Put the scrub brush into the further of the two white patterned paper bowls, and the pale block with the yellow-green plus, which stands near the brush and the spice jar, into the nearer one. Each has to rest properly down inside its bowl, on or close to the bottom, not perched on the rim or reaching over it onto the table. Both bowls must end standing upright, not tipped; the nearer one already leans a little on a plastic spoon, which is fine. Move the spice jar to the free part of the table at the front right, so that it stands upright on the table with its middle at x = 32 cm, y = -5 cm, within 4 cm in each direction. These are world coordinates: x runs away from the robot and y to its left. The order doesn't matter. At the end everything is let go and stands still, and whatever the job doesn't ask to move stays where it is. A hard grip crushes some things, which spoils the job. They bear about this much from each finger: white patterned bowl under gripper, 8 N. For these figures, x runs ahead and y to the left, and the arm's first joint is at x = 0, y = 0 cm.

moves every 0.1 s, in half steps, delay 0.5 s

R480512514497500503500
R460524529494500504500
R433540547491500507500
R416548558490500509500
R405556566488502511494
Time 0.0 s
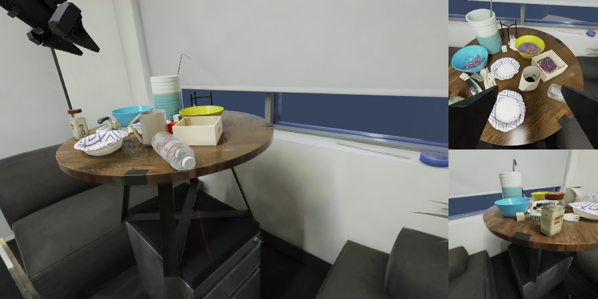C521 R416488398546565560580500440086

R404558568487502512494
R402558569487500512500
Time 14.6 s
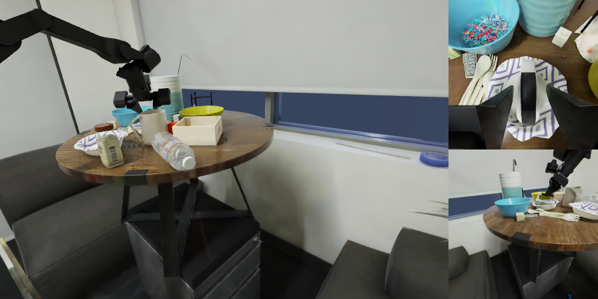C521 R428539454493581559600502508043

hold
hold
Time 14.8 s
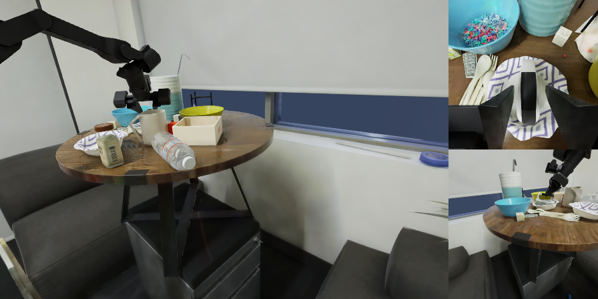C521 R428539454493581559600502508043

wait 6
R498476499
R498450499
R482418502502508501500
R466400505501516503500
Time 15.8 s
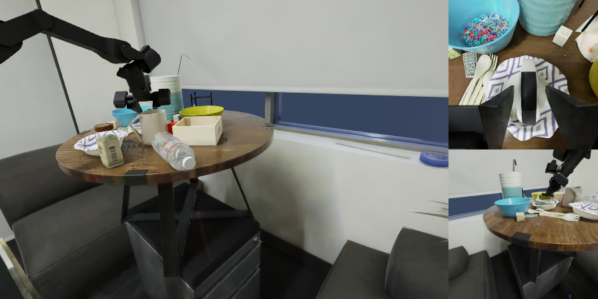C521 R428540454493581558600502508043

R425434516502534507505
R397476523501548509505
R382518529500556511507
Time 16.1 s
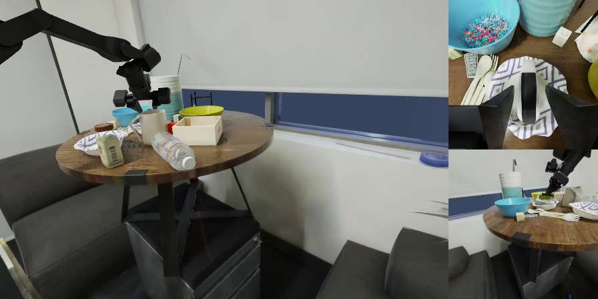C521 R427535454493581558600502508043

R385534526500556511500
R387538526502556511506
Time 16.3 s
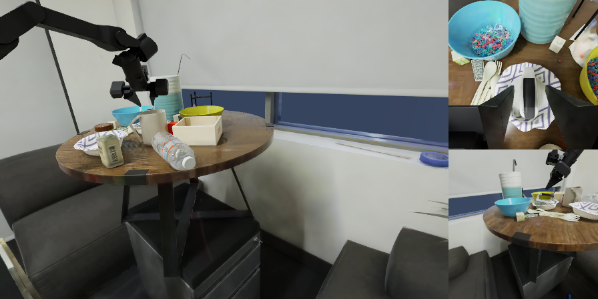C521 R424526455496581559600502504043

R385542526500556511500
R392538524501552509506
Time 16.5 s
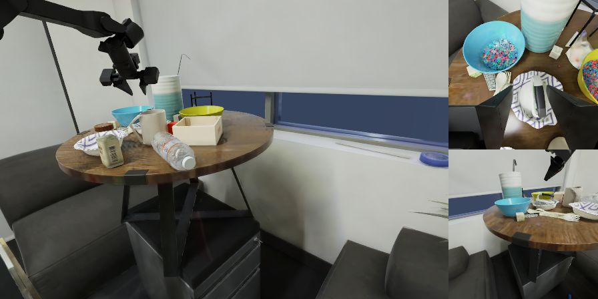C521 R414523457503581559599505487048

R401536523501550509500
R424526518502538507500
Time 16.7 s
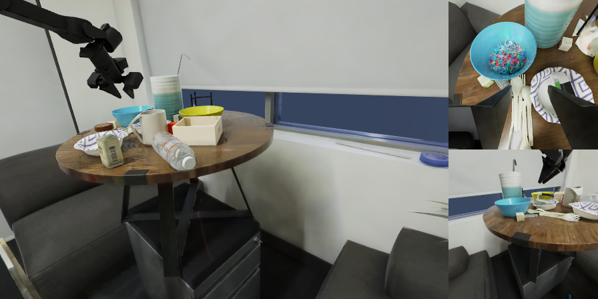C521 R402526460512581557595507469053

R445520513501528504500
R477510507499514502500
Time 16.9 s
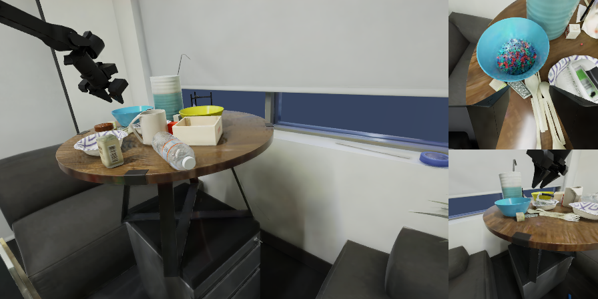C521 R390530462521582554587510451055

R493504502
hold
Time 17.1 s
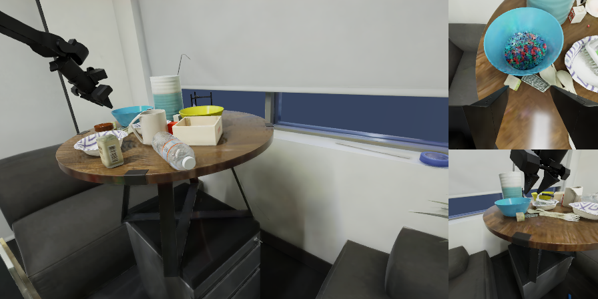C521 R379534465528582550577512437059

hold
hold
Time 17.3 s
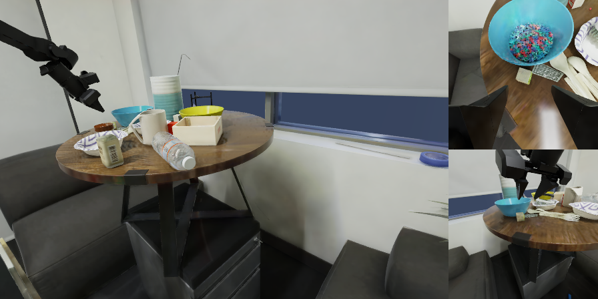C521 R373536466532582547570513430059

hold
hold
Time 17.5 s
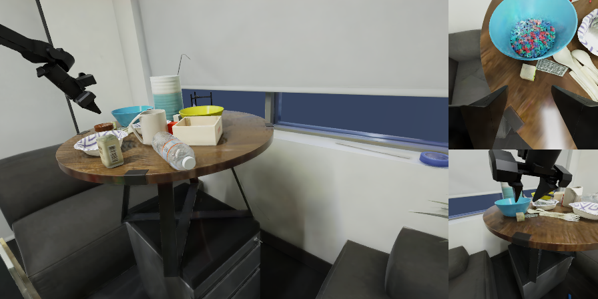C521 R372536466533583546568513428059

R509524516499504497500
R517552529496510494500
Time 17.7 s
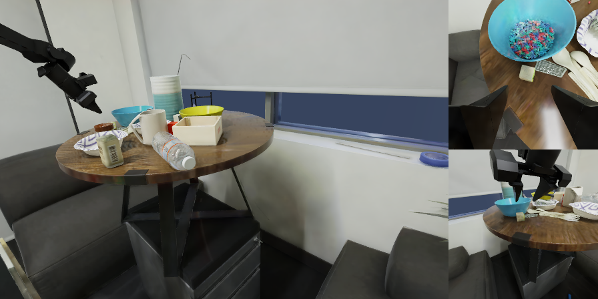C521 R372536466533583546568513428059

R525568536495508496500
R529568538499504497500
R526554530
R519540524
R508516513
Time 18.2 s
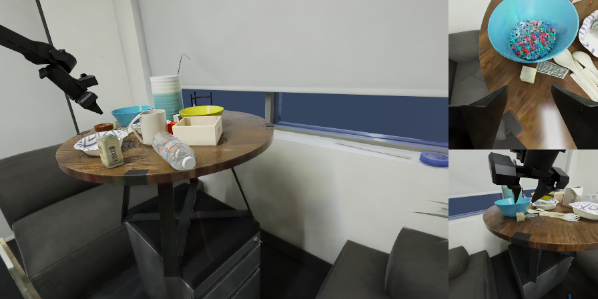C521 R373541469536583544567511426059

R501506504
hold
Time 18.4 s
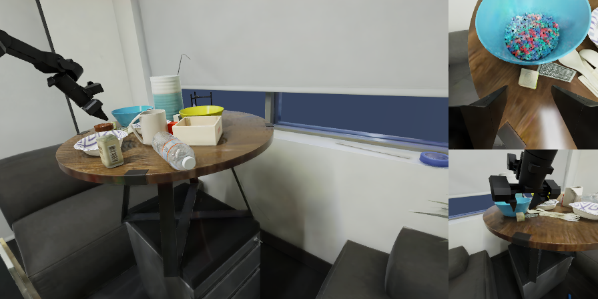C521 R376548472537583542565509425059

hold
hold
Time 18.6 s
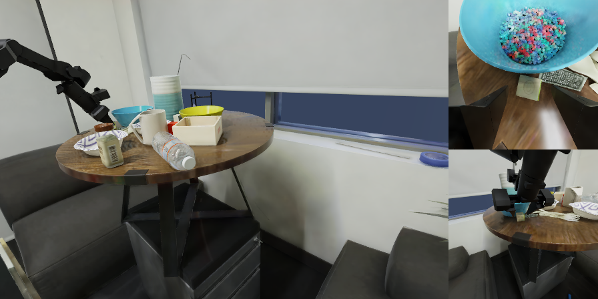C521 R378552475538582542565509424059

hold
R500500500500502500460
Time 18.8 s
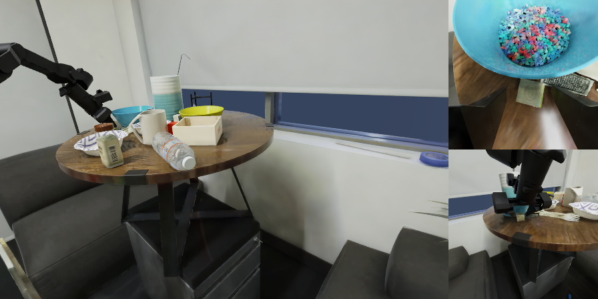C521 R379553475538582542565509424059

R500500500500502500460
R500498500500500500460
R501502498497500501473
R500500500500500500474
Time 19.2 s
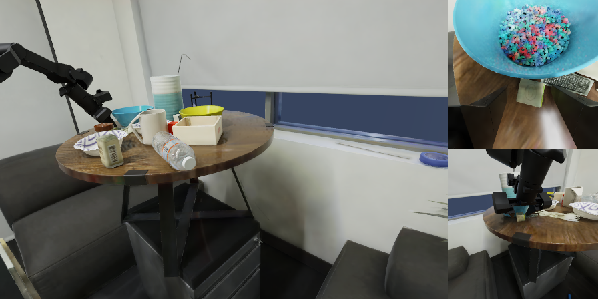C521 R379553475537582542565509425059

R500500500500500500474
R500502500500500500474
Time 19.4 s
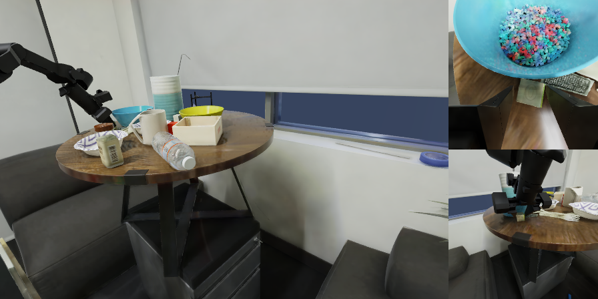C521 R379553475538582542565509424028

R493476489
R488450479
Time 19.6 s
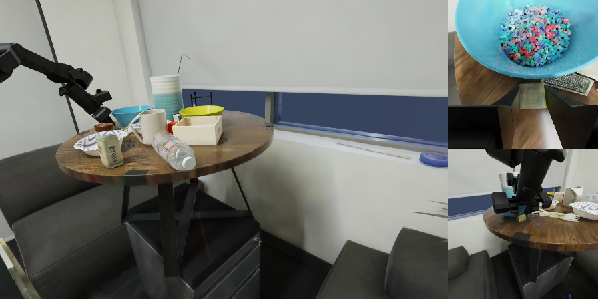C521 R378553475537583542565509424027

R501434443
R518432411499502497490
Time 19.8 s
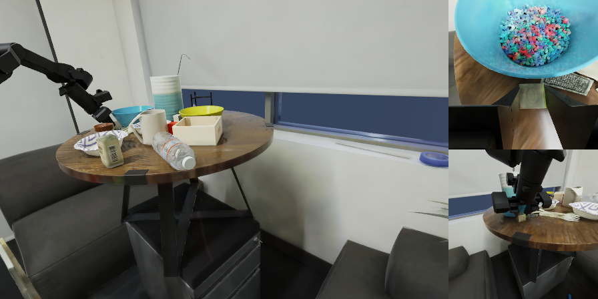C521 R379553475538582542565509424027

R540456387497506497490
R550472380497506497490
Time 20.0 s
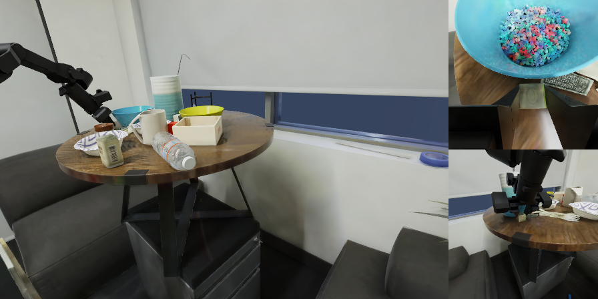C521 R378552474538583542565509424027

R558486376495506496490
R560486377495506496490
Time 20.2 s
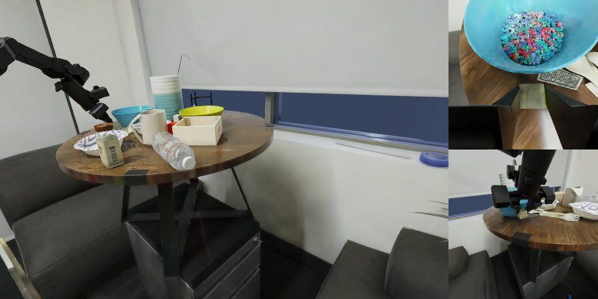C521 R377545470537583542565509424027

R557486378497506497490
R558490376497506497490
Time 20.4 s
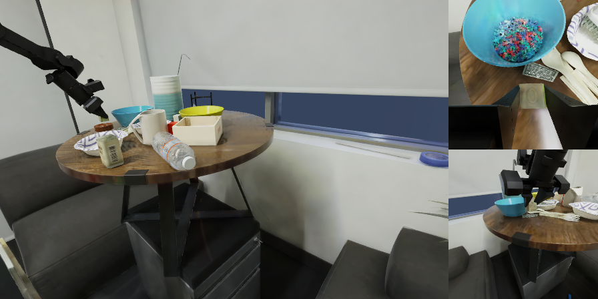C521 R381539459539583541564508423027

R553498383497506497490
R552506389497506497490
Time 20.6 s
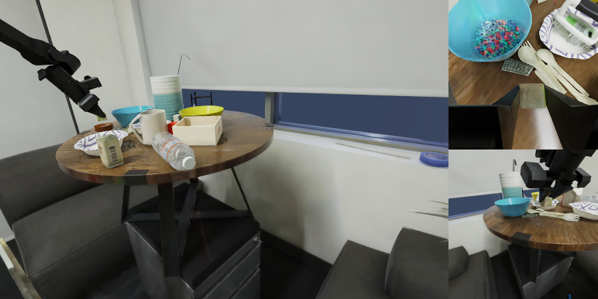C521 R387538446541583538562506422027

R538516416
R525524441
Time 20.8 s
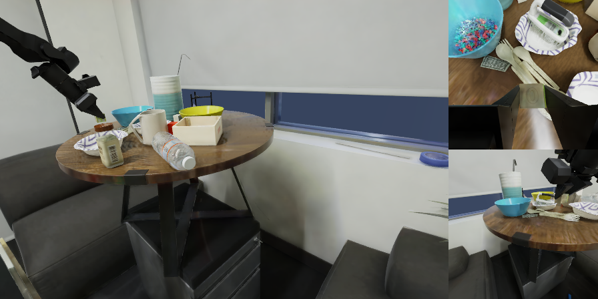C521 R392536434542583536560504420027

R511516474
R505504493
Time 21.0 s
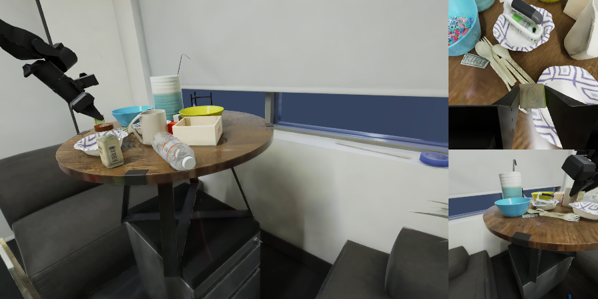C521 R398536422544583534558502419027

hold
hold
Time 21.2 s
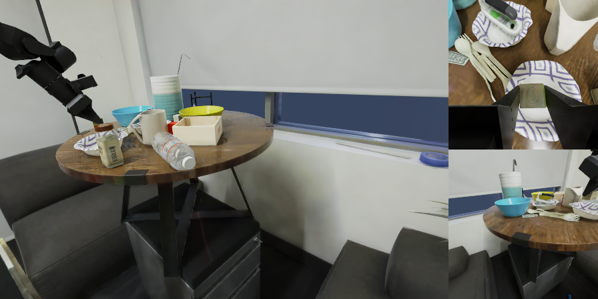C521 R403537412545583532557501418027

hold
hold
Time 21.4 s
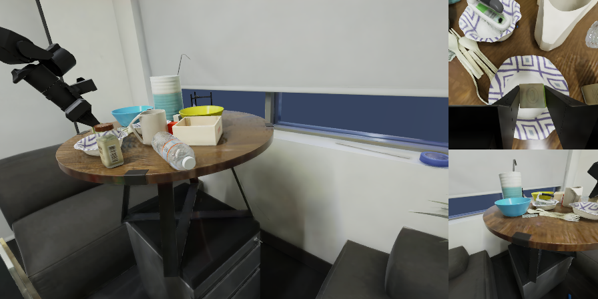C521 R404539409545583533557501418027

hold
R501522503
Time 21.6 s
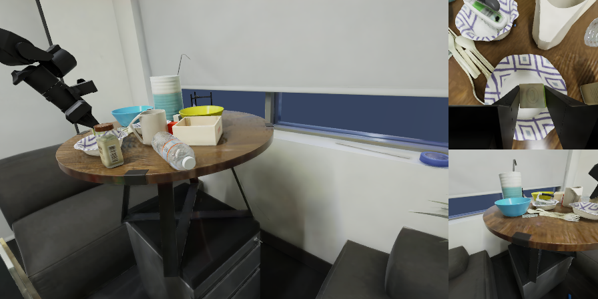C521 R404539409545583533557502418027

R501544504497500501490
R501550503
R501546503
R502536501
R502530501
R500516500498500499522
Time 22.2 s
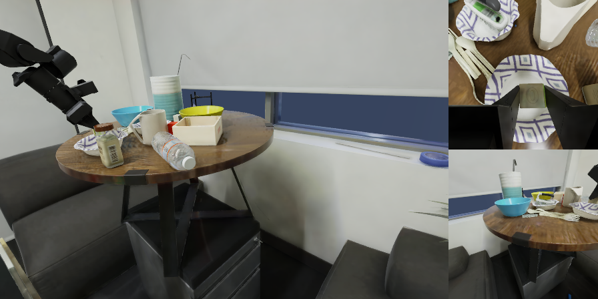C521 R404543409545583533557502418027

R501506498498500499522
R501500498500500500520
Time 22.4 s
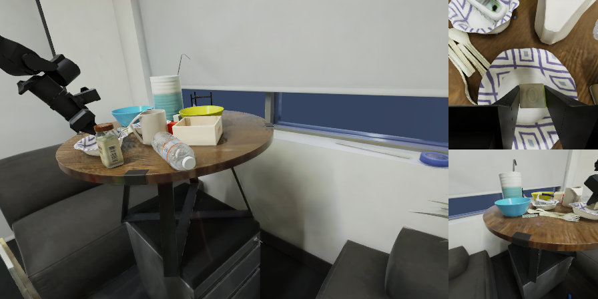C521 R404547410545583532557501418027

hold
hold
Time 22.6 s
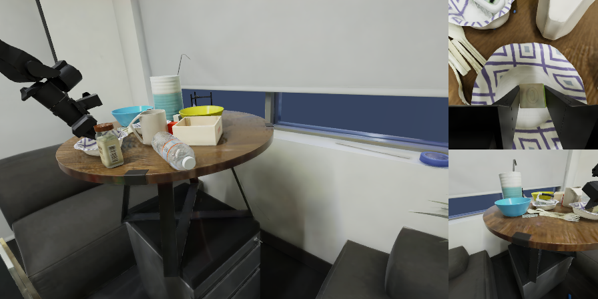C521 R404550410545583532557501418027

hold
hold
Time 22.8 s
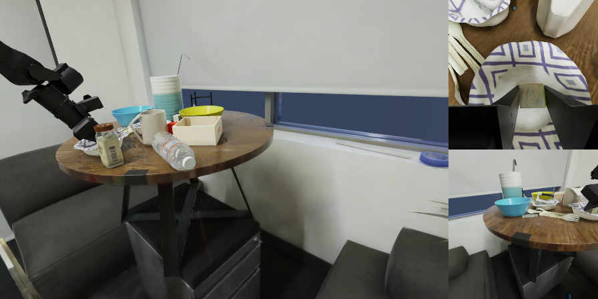C521 R404551410545584532557501418047

R488482492
R476460483
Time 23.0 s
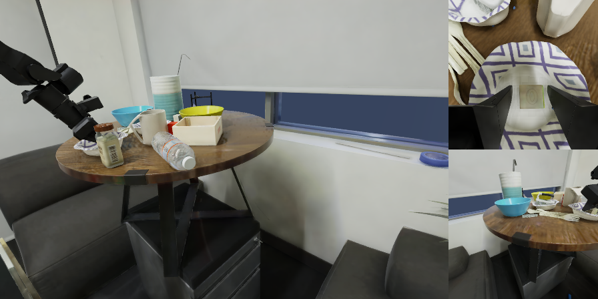C521 R404551410545583532557501418047

R468426476500500500507
R465404473499502502507
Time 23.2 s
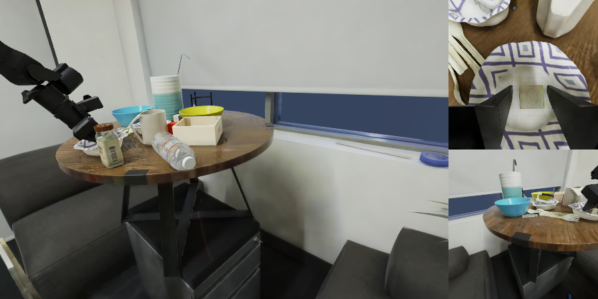C521 R404551410545583532557501418047

R474390478500502500525
R484392486500500500521
R492412493502500501520
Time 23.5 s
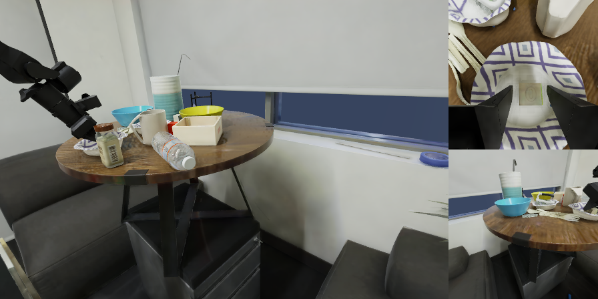C521 R402547408545584532558501418047

R496436494500500500507
R499470497500500500505
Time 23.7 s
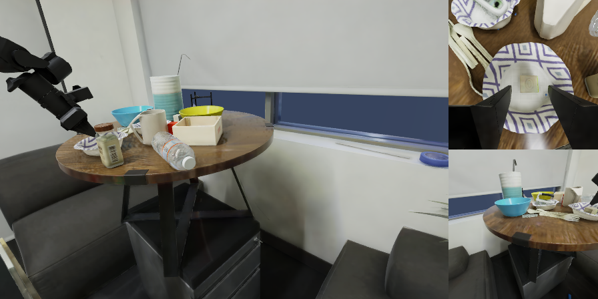C521 R398538405545584532557501418055

R500490500
hold
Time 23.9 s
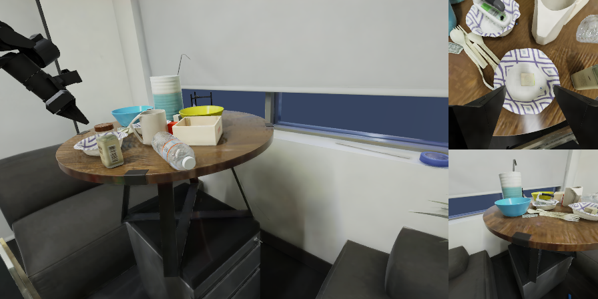C521 R397527404545584532557501418079

hold
hold
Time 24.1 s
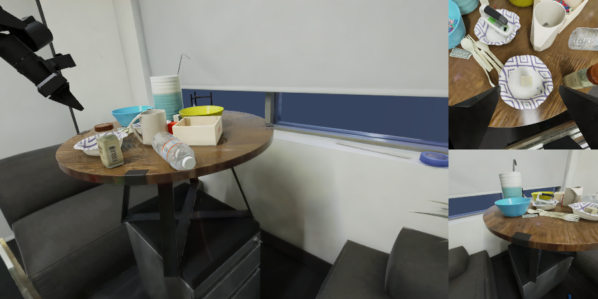C521 R396520404545584532557501418087

hold
hold
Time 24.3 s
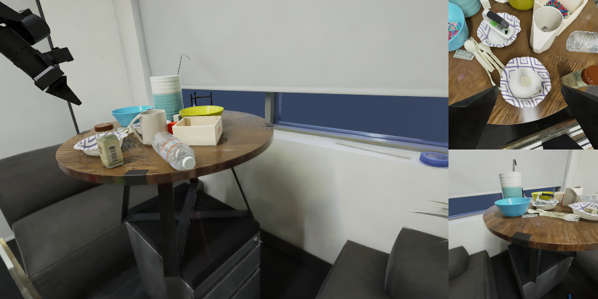C521 R396519404545584532557501418086

hold
hold
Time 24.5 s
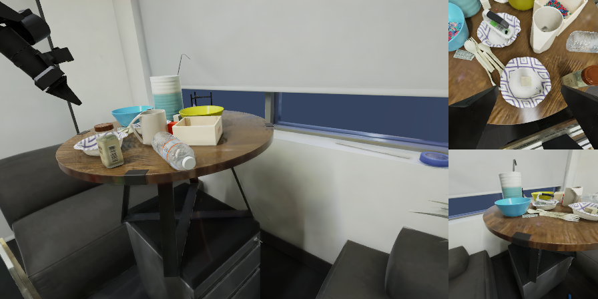C521 R396519404545584532557501418086

hold
hold
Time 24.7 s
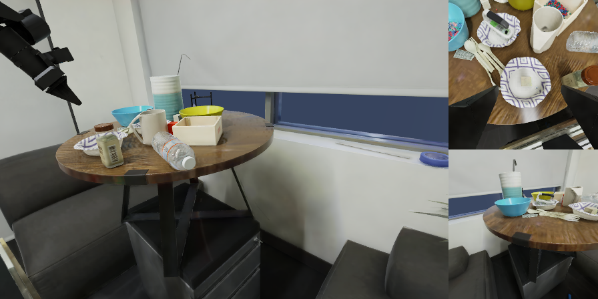C521 R396519404545584532557501418086

hold
hold
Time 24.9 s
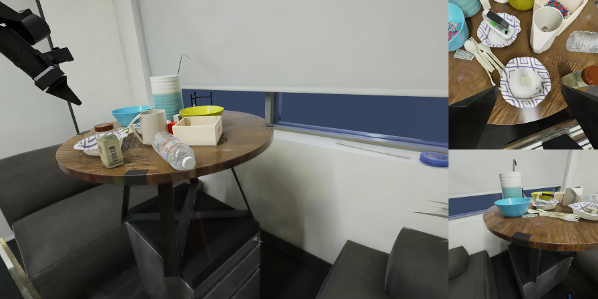C521 R396519404545584532557501418086

hold
hold
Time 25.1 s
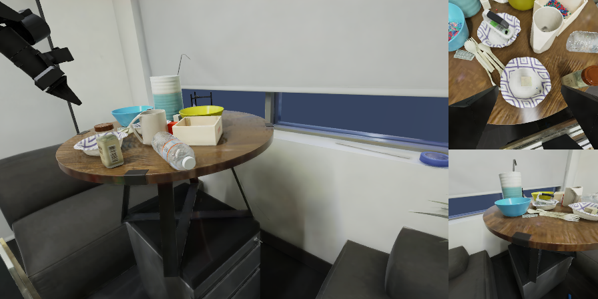C521 R396519404545584532557501418086

done
